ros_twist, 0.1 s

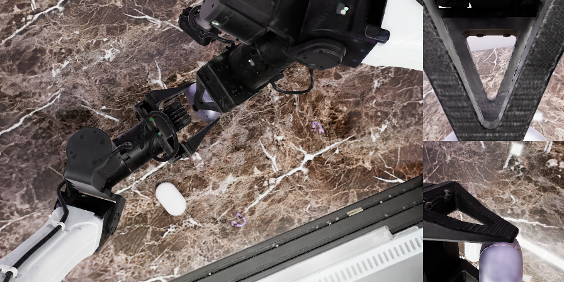R 287 25 200, 7 52 -85, 30 -82 -48, 44. L 289 43 165, 24 -97 -9, -95 -22 -20, 64. Camera 124 88 753, 17 -7 -98, -38 -93 0

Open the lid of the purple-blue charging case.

right_twist: {linear: {x: 0.000, y: -0.001, z: 0.004}, angular: {x: 0.00, y: 0.00, z: 0.00}}
right_gripper: {position: 0.044}
left_twist: {linear: {x: 0.000, y: 0.000, z: 0.000}, angular: {x: 0.00, y: 0.00, z: 0.00}}
left_gripper: {position: 0.060}
